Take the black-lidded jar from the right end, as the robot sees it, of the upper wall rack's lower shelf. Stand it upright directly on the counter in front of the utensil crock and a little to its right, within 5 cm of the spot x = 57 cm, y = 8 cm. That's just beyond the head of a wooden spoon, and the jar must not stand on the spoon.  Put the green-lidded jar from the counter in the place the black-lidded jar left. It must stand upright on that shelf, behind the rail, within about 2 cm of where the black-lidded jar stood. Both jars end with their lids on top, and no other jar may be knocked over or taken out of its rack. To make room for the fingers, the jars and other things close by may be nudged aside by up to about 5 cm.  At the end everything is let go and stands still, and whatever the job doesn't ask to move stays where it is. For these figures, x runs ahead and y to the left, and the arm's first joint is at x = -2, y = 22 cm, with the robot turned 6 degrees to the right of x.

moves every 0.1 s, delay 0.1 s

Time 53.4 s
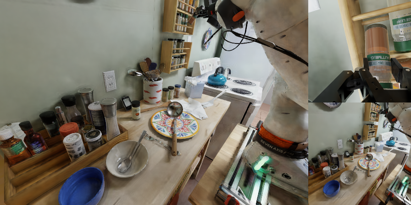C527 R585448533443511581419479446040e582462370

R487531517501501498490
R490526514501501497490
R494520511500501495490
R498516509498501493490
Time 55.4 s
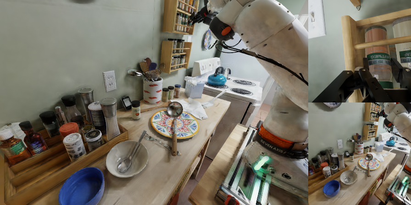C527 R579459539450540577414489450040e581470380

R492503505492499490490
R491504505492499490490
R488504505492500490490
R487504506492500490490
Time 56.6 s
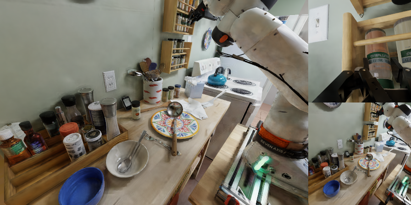C527 R577459542458557571413496451040e588474388

R499504500
R499503500
R499502500
R499502500
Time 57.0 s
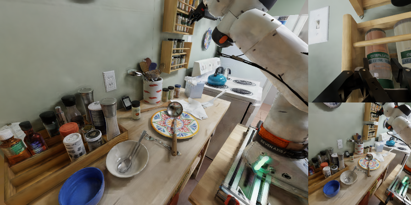C527 R577460541458558570413497451040e588474389

R499502500
R499502500
R499502500
R499502500
R499502500
R499502500
R499502500
R500500500
R500498500
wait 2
R501498499498500498490
R501498499497500497490
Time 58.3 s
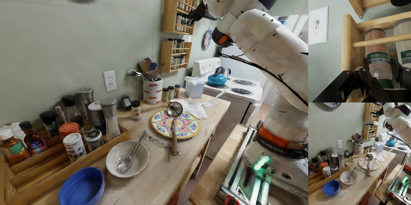C527 R577460541458558570413496451040e588475389

R502498498495500496490
R503497498495501495490
R504497498495501494490
R505497498495501493490
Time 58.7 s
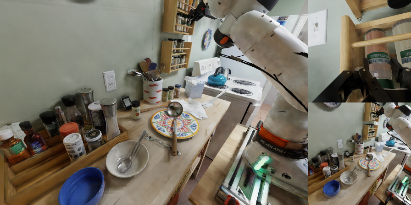C527 R576460541458561567414495450040e591475391

R505497499496502494490
R505497499498502495490
R504497500499502496490
R504497500500502497490
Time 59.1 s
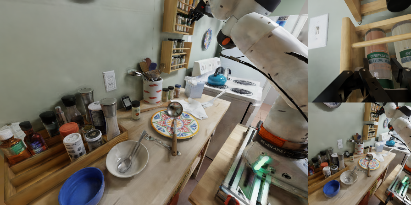C527 R577460540460566564413496450040e595475394

R504497500
R504497500
R504497500
R504497500
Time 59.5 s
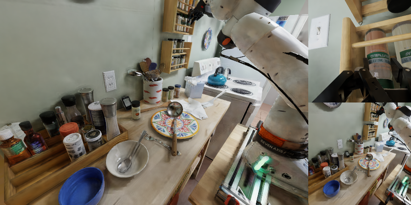C527 R577460540462567564413498451040e596476394

R504497500
R503497501
R501497500
R499497500
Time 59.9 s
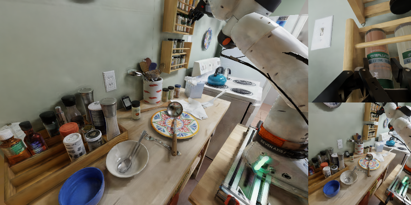C527 R578460540464567564412499452040e596475394

R499497500
R499497500
R499497500
R499497500
R499497500
R499497500
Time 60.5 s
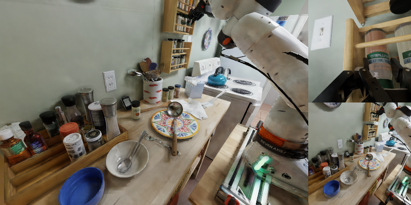C527 R578460540463567564412498452040e596475394

R499498500
hold
hold
hold
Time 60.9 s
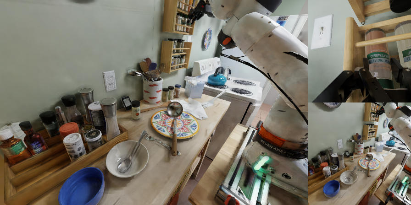C527 R578459540463567565412498452040e596475394

hold
R499501500
R499503500
R498503500
R497503501
R497502501
R498502502
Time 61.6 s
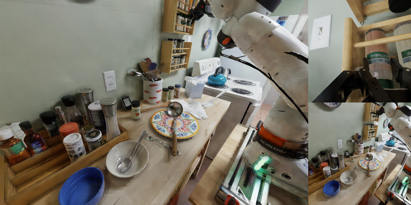C527 R577459540463566565412498452040e596475394

R499501502500499499514
R500501502500499499509
R500501501500499499509
hold
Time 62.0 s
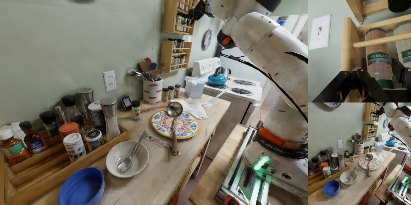C527 R577459540462566565412497452047e596475394

R507490489
R514478478
R522465464
R527458452
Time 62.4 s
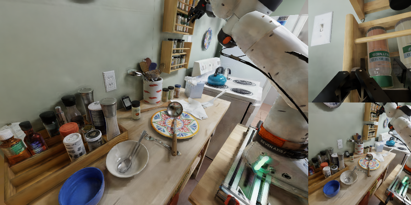C527 R579456539463565566413499451049e596474392

R519470459
R511486471497499501500
R504502484497499501500
R501511492497500500500
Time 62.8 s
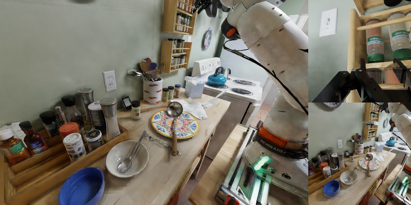C527 R584443529462564566413499451049e595468387

R500513495497500499500
R500511495497500498500
R501507496
R502504497
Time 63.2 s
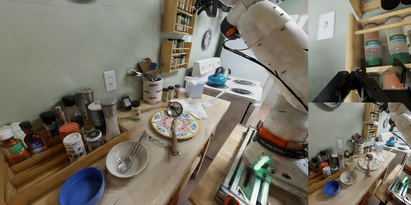C527 R584446528461566565413498451049e594467386

R503501499
R502500500
hold
hold
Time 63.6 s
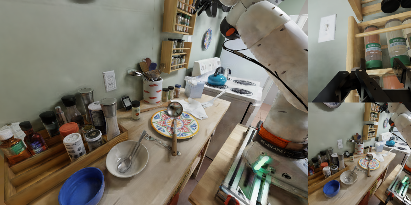C527 R584446528462567564413498451049e593467385

hold
hold
hold
hold
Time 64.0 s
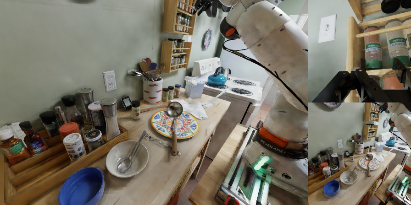C527 R584447528462567564413498451049e593467385

hold
hold
hold
hold
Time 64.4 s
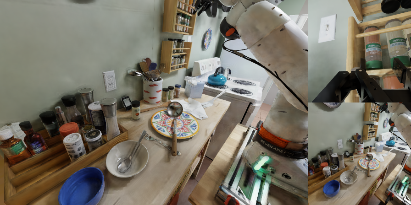C527 R584447528462567564413498451049e593467385

hold
hold
hold
hold
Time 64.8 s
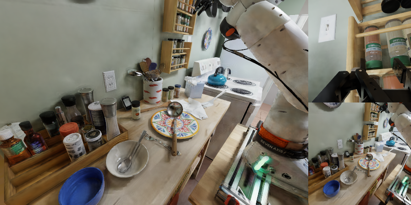C527 R584446528462567564413498451049e593467386

done
